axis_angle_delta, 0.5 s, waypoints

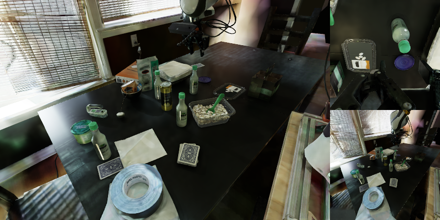R 580 -267 238, -4 -26 -97, 99 -13 -1, 60. Camera 186 503 520, 51 -63 -59, -80 -60 -5

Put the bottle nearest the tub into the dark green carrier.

position: 1.3 -1.1 -1.3; rotation: -0.91 -0.27 -0.31 1.3; gripper: 6.0
